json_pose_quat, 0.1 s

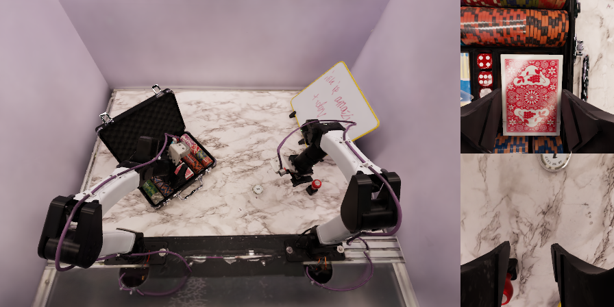R 230 -237 96, -18 45 -88, 93 37 0, 47. L 275 178 52, 41 -57 -71, -76 -64 7, 64. Camera -135 12 889, 51 -3 -86, -2 -100 2
{"right": {"position": [0.230, -0.237, 0.096], "rotation": [0.205, -0.542, -0.803, -0.140], "gripper": 0.047}, "left": {"position": [0.275, 0.178, 0.052], "rotation": [0.190, 0.845, -0.378, 0.328], "gripper": 0.064}}

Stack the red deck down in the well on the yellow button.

{"right": {"rotation": [0.204, -0.542, -0.803, -0.140]}, "left": {"position": [0.282, 0.177, 0.058], "rotation": [0.188, 0.837, -0.383, 0.344], "gripper": 0.053}}
